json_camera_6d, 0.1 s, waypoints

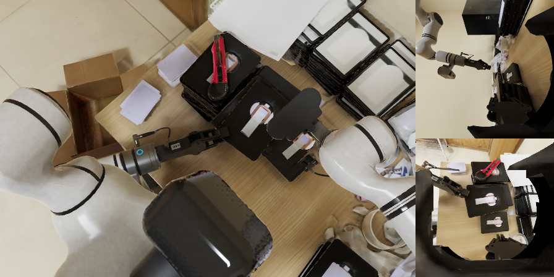R 210 26 893, 5 5 100, 74 -67 0, 6. L 29 -6 931, 95 -29 11, -1 31 95, 27. Camera 1011, 0 -31 -95
{"right": {"position": [0.210, 0.026, 0.893], "rotation": [-0.670, -0.740, 0.068, 0.741, -0.671, -0.004], "gripper": 0.006}, "left": {"position": [0.029, -0.006, 0.931], "rotation": [0.312, 0.904, -0.293, -0.010, 0.312, 0.950], "gripper": 0.027}}

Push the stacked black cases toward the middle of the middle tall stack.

{"right": {"position": [0.181, 0.004, 0.911], "rotation": [-0.677, -0.734, 0.052, 0.735, -0.678, 0.002], "gripper": 0.000}, "left": {"position": [0.015, 0.001, 0.929], "rotation": [0.306, 0.906, -0.293, 0.000, 0.308, 0.951], "gripper": 0.028}}
